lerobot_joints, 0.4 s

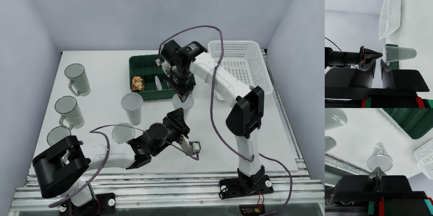R joints 33 117 120 -83 0 0, 327 -91 177, 14 9 -99, 55 -84 0, 2. L joints -66 89 40 40 -14 82, 250 -75 197, 61 -78 -15, -18 5 -98, 16. Camera -181 50 928, 53 -7 -84, -12 -99 1
{"right_j1.pos": 33.4, "right_j2.pos": 117.4, "right_j3.pos": 120.4, "right_j4.pos": -83.2, "right_j5.pos": 0.3, "right_j6.pos": 0.3, "right_grip.pos": 2, "left_j1.pos": -66.4, "left_j2.pos": 89.0, "left_j3.pos": 39.8, "left_j4.pos": 40.2, "left_j5.pos": -13.9, "left_j6.pos": 81.7, "left_grip.pos": 19}

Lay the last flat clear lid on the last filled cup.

{"right_j1.pos": 31.4, "right_j2.pos": 118.6, "right_j3.pos": 128.5, "right_j4.pos": -80.1, "right_j5.pos": 7.7, "right_j6.pos": 0.8, "right_grip.pos": 1, "left_j1.pos": -67.6, "left_j2.pos": 78.5, "left_j3.pos": 40.9, "left_j4.pos": 19.8, "left_j5.pos": -21.4, "left_j6.pos": 62.6, "left_grip.pos": 17}
